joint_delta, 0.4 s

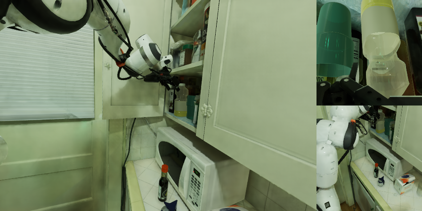R joints -29 12 48 -92 -42 137 50, 756 136 531, 70 -13 -70, 22 98 3, 88. Camera 134 -337 525, 71 69 -12, 70 -71 7

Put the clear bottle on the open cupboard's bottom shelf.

R460369499395595540464501
